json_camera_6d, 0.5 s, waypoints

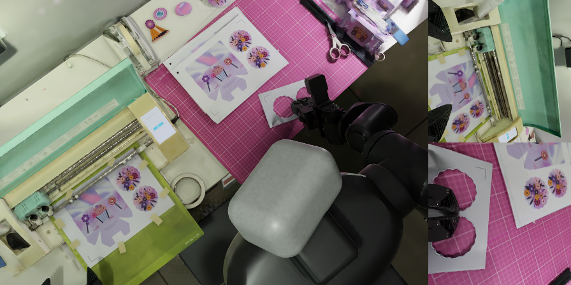R 255 -123 1347, -21 -33 92, 92 -38 7, 6. L -345 305 1045, -20 -67 71, 96 -26 2, 92. Camera 1317, 0 -17 -98
{"right": {"position": [0.255, -0.123, 1.347], "rotation": [-0.328, -0.862, -0.387, 0.921, -0.383, 0.072], "gripper": 0.006}, "left": {"position": [-0.345, 0.305, 1.045], "rotation": [-0.175, -0.692, -0.700, 0.964, -0.265, 0.021], "gripper": 0.092}}

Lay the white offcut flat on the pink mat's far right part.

{"right": {"position": [0.254, -0.126, 1.331], "rotation": [-0.328, -0.862, -0.385, 0.921, -0.383, 0.072], "gripper": 0.000}, "left": {"position": [-0.345, 0.305, 1.045], "rotation": [-0.175, -0.692, -0.700, 0.964, -0.265, 0.021], "gripper": 0.092}}
